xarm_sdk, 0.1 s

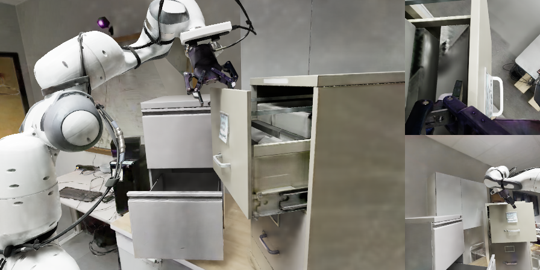R 412 -232 712, -23 -47 -85, -68 71 -20, 88. Camera -166 -561 772, 81 54 -23, 55 -84 -5
arm.set_servo_cartesian([412.2, -232.3, 712.2, -166.8, -28.8, -142.7])
arm.set_gripper_position(850)

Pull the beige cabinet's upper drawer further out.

arm.set_servo_cartesian([398.8, -220.5, 710.4, -167.3, -28.8, -142.0])
